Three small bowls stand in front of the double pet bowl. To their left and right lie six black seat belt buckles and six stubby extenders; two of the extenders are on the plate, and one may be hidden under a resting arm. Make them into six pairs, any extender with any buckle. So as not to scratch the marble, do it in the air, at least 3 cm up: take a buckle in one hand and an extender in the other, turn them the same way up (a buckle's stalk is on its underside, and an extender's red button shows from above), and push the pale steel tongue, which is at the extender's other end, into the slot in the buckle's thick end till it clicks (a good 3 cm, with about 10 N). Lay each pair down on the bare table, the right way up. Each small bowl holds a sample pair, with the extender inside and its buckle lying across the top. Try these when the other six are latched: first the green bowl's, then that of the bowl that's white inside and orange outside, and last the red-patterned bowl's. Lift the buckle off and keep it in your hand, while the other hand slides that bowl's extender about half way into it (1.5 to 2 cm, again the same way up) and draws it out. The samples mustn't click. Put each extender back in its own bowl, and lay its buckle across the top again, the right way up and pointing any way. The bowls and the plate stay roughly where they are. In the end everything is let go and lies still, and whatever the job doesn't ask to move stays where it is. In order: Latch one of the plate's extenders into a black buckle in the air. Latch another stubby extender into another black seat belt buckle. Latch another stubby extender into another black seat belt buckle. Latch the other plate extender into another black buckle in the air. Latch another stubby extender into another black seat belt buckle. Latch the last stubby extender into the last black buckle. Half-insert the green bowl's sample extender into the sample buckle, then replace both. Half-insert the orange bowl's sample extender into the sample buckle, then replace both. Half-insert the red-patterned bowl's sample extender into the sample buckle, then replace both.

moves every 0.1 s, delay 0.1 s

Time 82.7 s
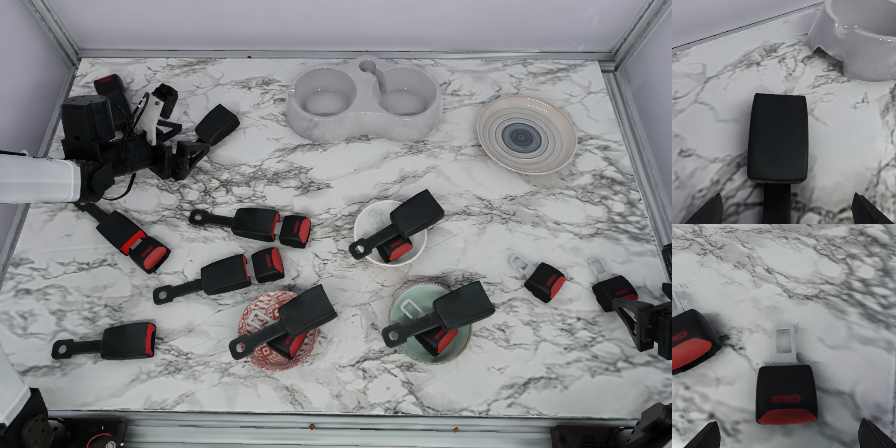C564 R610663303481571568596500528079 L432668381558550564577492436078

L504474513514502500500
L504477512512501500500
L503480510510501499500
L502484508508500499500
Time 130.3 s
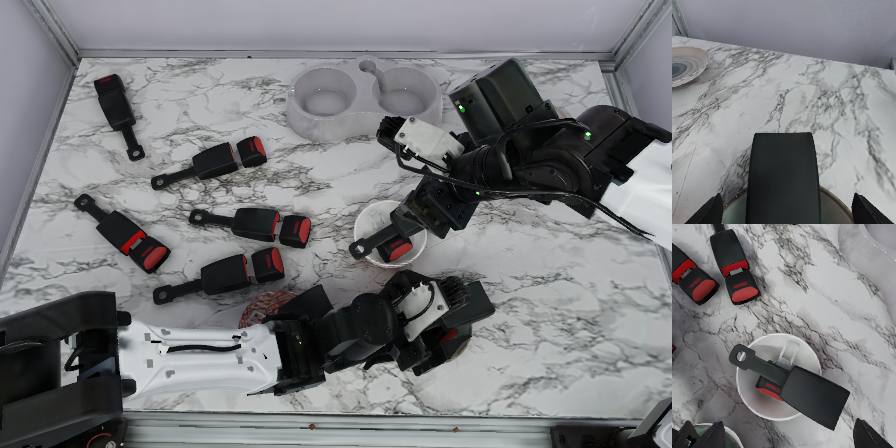C564 R523631329454583531553498585073 L539653295588534534536500407078

L505513503500500500500
L502508503500500500483
L502505504500500499483
L502503504501500499488
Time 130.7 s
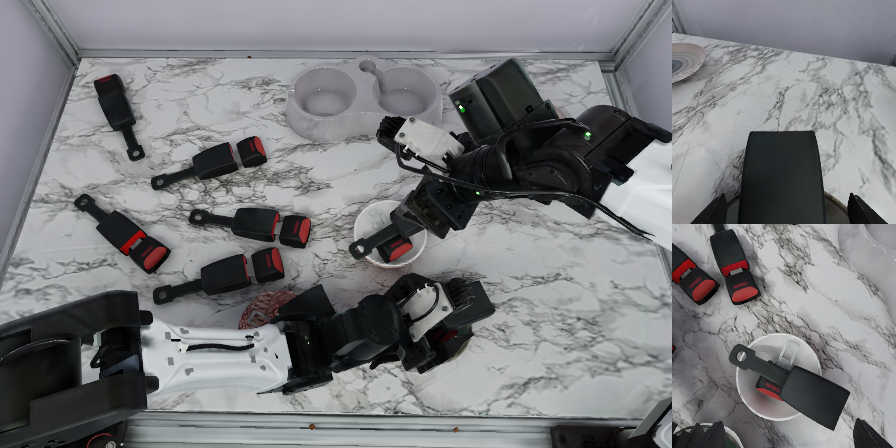C564 R523631329454583531553498585073 L541656296588535534536500407067

L502503504
L502503503
L502502504
L502502503
L501499502
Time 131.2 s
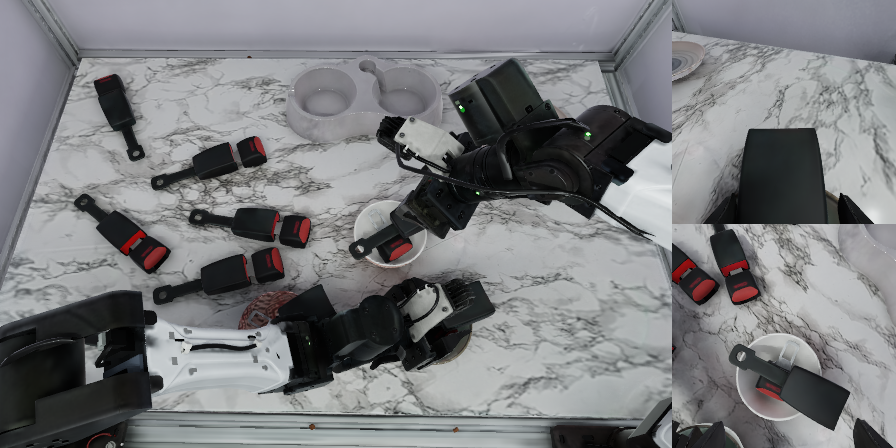C564 R523631329454583531553498585073 L541658296587535533536500407061

L501497501
L501496500
L500498500
hold
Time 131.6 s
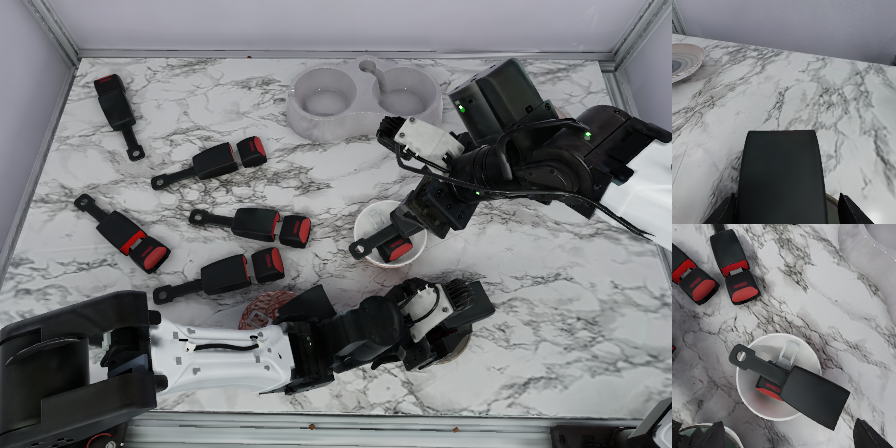C564 R523631329454583531553498585073 L542657296588534534536500407061

L500500500500500500460
L500500500499500500460
L500500500499500500460
L500500500499500500460
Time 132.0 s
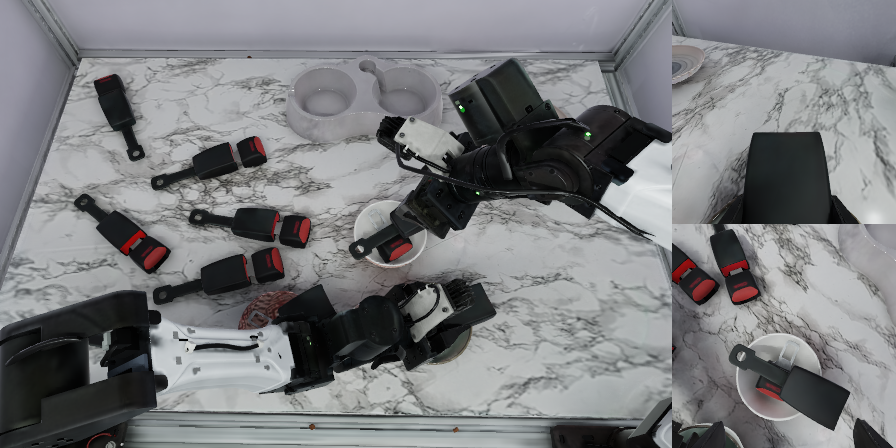C564 R523631329454583531553498585073 L542657296588533533535500406049

L500500500499500500460
L501481501500500498490
L503461502501500495490
L501451502502501496490
L498442503502502497490
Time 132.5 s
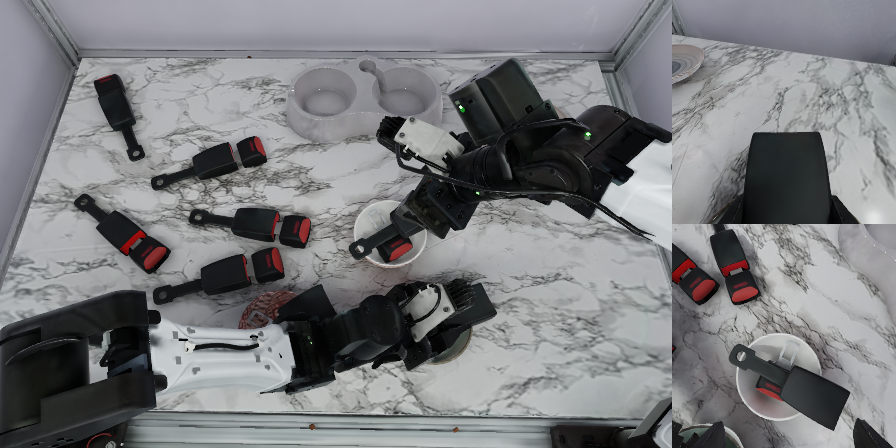C564 R523631329454583531553498585073 L542657296588535533535500406049

L482447496504512505490
L469454489506522511490
R501503490499504500500 L442465476506536516490
R501506480497508499500 L418481464505547520490
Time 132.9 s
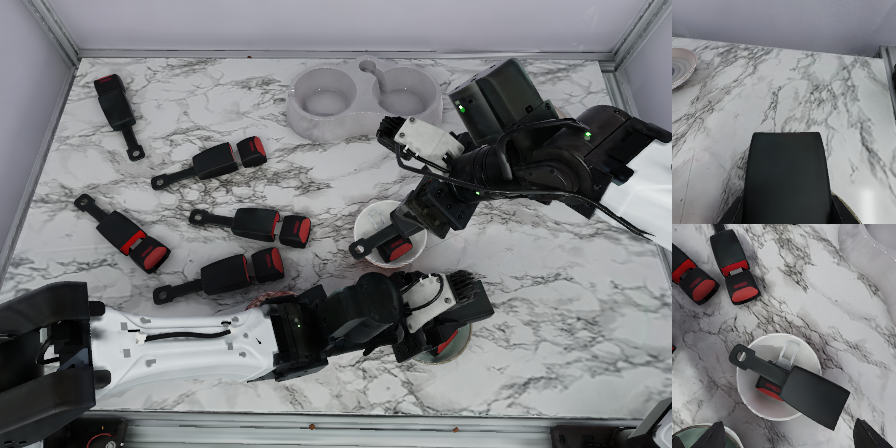C564 R523631329454583531553498585073 L536646296588542521521505402049

R504516465495514497500 L406491458502547517490
R510525454494519496500 L406491458500544512490
R518532444494522495500 L431485468500530504490
R522535442496524495500 L455479479501519499490
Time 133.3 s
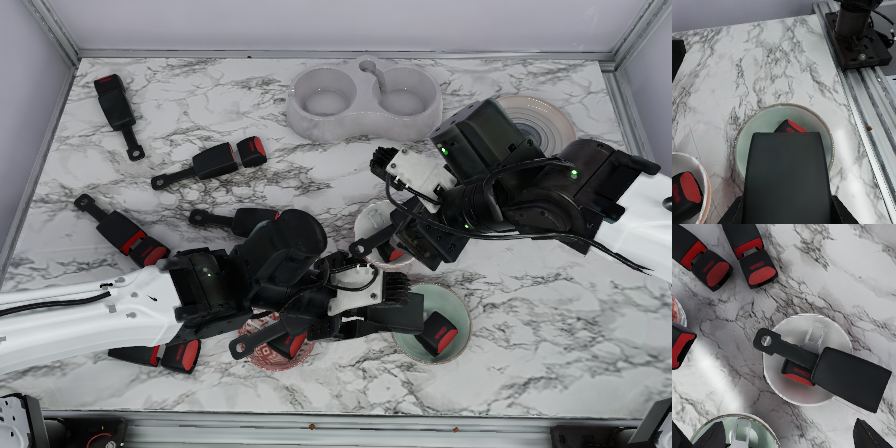C564 R522637317459587528559502581073 L512643292584554495489507401049

R524536445499522496500 L478483485501512497490
R524535451501520497500 L488490488500508497490
R524532464502513496500 L492496489499506498490
R522529474500506494500 L493495492500504498490
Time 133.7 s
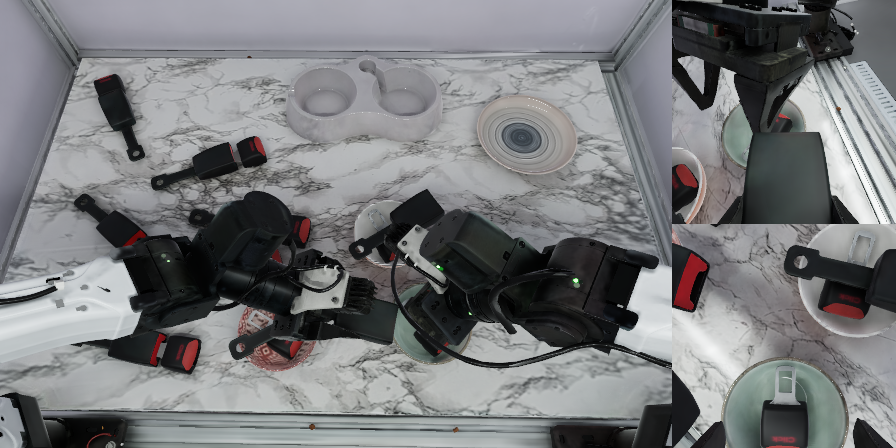C564 R528649294469591529570501571073 L506639289583554486478508403049

R517519490501504495500 L494495493500503498490
R512511499502504497500 L494495492499503498490
R509506502503503498500 L494495493499502498490
R508505502503503498500 L496494495
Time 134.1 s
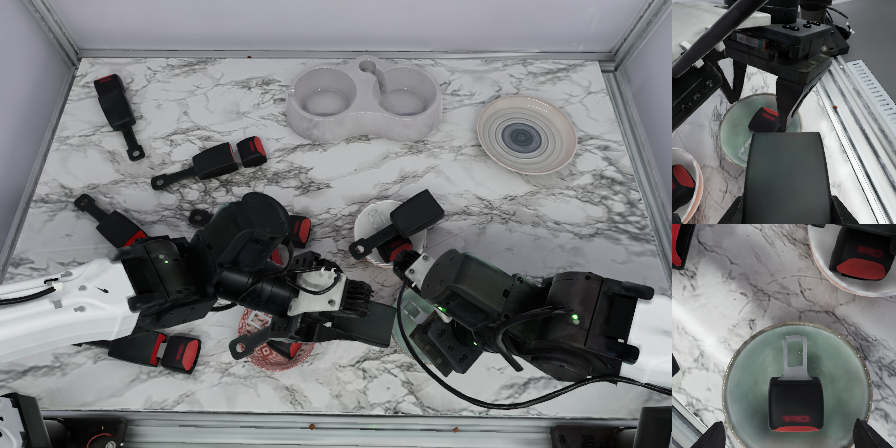C564 R530652291472592528571500570073 L505639288583554484477507403049

R508505501503502498500 L498495498
R508505502503502498500 L500498500
R507504501502502499500
R505502502 L501502501
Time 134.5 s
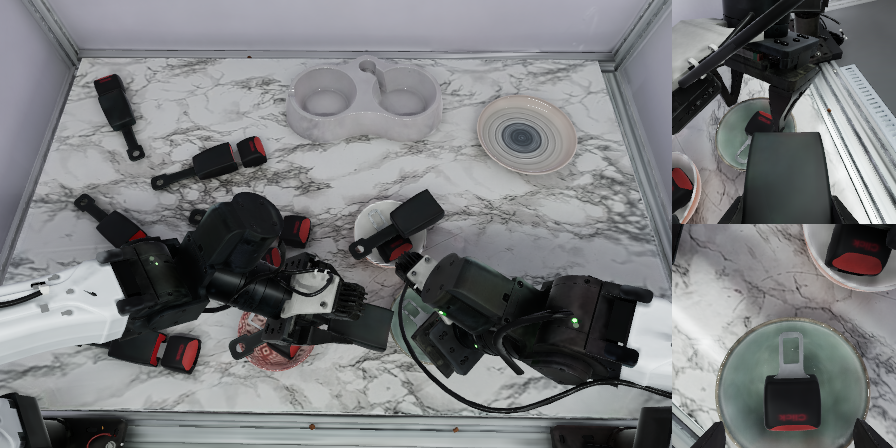C564 R532653291474592529572498569073 L504637287584552483476507403049

R502500502 L501501501
hold
hold
hold
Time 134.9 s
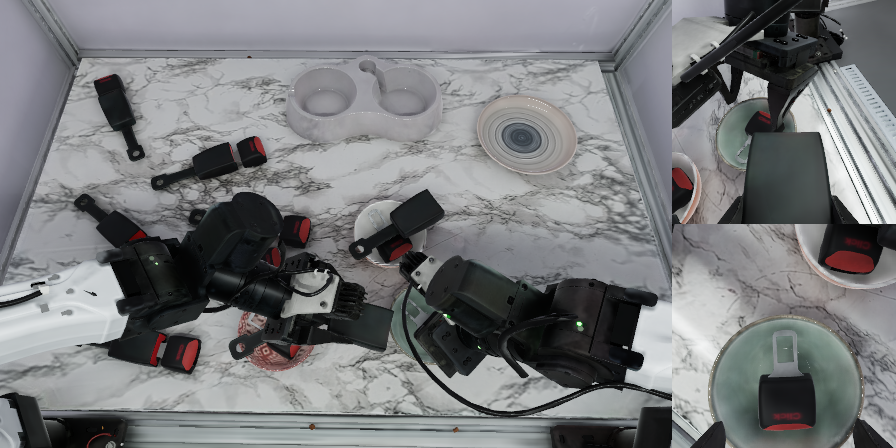C564 R532653291474591531573497569073 L504637287584552483476507403049

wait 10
R498510500499497501500
R496520501499495502500
R493528503500495504500
R490529506501496505500
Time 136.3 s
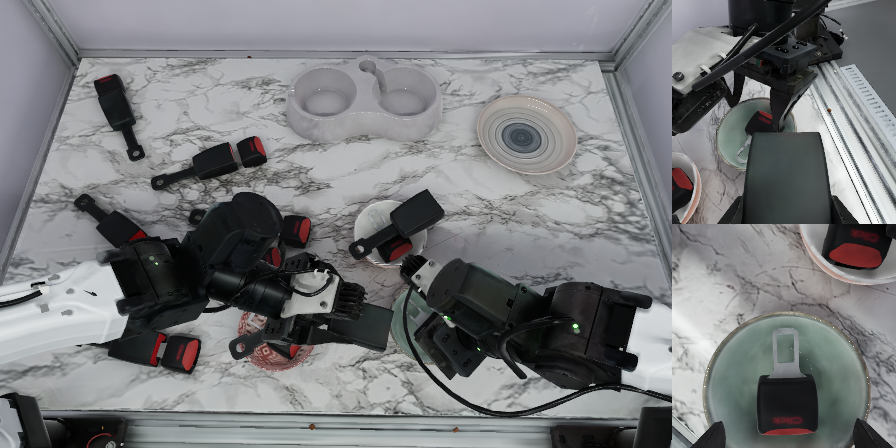C564 R533658291473592530572498570073 L504637287584552483476507403049

R489527506501497504500
R491524506501498502500
R494519504
R497516502500499500500
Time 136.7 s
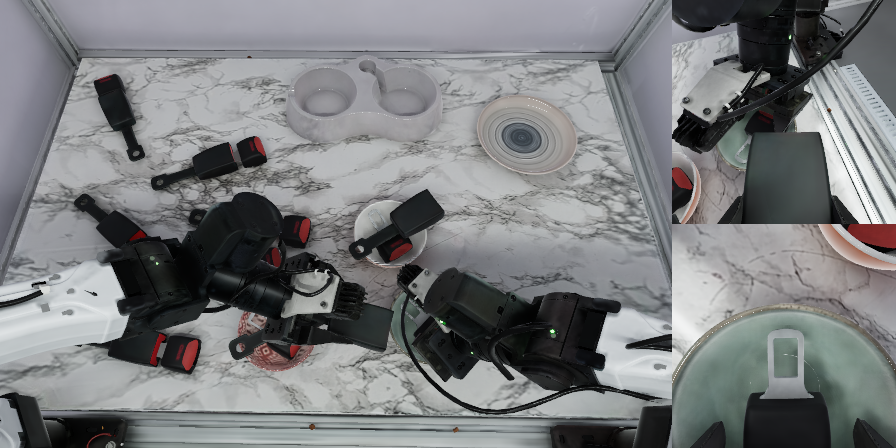C564 R532666292472591530571499570073 L504637287584552483476507403049

R498509500500499500489
R500505499499500499489
R501504498499499498493
R500502499
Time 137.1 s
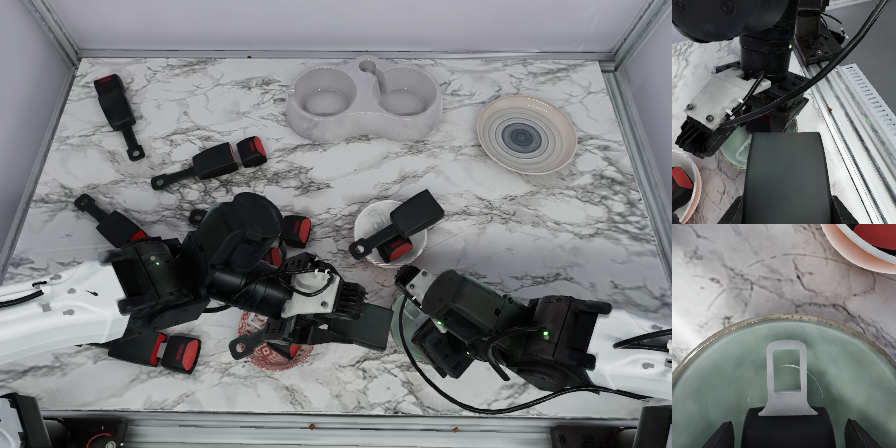C564 R532667292471591530571500570063 L504638287584552483476507403049

R500502499
R500502499
R500502499
R501502500
R501502500
hold
R500502499500500499460
R500501499500500499460
R500500500500500499460
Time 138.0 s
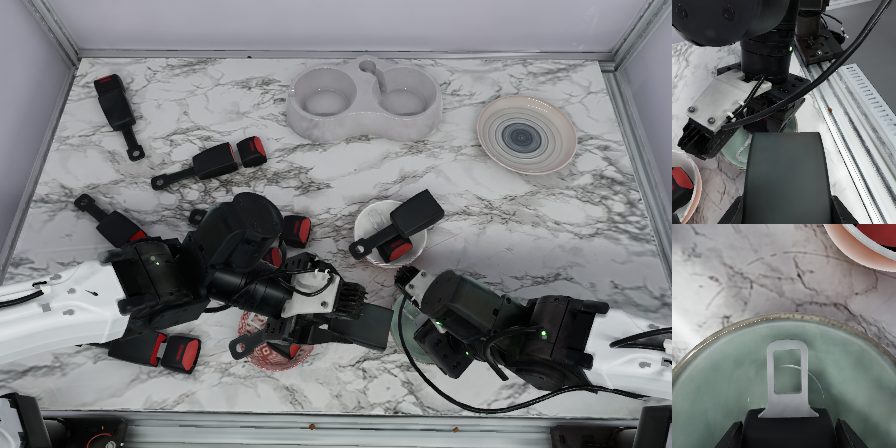C564 R532668292471591530571499570052 L504637287584552483476507403049

R501500501500500499460
R501500500500500500460
R501484500
R501469500
